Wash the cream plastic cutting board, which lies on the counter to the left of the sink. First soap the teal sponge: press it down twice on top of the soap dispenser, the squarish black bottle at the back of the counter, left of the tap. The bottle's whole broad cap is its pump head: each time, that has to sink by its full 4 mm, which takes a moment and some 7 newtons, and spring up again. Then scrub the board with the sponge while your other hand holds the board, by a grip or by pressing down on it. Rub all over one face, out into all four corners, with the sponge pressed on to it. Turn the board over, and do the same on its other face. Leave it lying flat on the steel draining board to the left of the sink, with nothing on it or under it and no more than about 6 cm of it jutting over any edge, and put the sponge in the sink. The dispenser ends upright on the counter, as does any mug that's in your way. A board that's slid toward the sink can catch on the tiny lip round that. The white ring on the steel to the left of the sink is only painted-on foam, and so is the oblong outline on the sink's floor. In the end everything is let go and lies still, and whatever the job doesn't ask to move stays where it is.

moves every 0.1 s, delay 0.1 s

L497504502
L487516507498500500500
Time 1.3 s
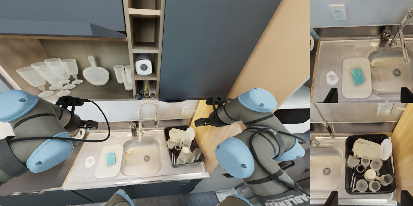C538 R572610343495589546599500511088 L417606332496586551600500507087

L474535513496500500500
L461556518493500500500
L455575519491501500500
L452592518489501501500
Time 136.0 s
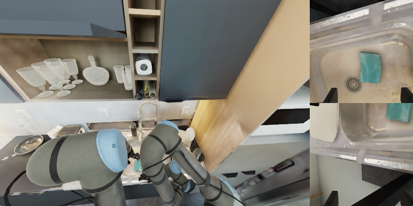C538 R484731308430571495571570504087 L461730344517598501402517513088

hold
hold
hold
hold
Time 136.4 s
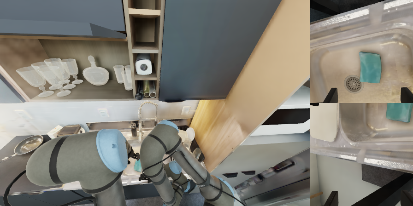C538 R484731308430571495571570504087 L461730344517598501402517513088

hold
hold
hold
hold
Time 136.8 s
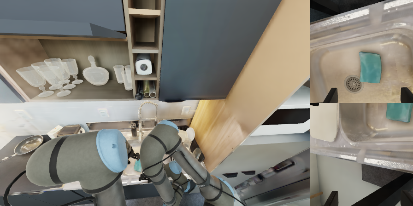C538 R484731308430571495571570504087 L461730344517598501402517513088

done
